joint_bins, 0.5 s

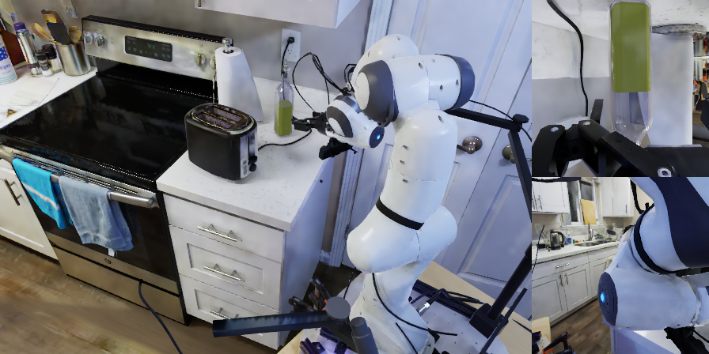R joints -20 3 -14 -135 138 142 -148, 573 -311 139, 95 -15 -29, 17 99 3, 88. Camera -222 630 863, 56 -54 -63, -69 -73 1

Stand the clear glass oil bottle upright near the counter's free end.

129 130 128 131 139 132 121 255
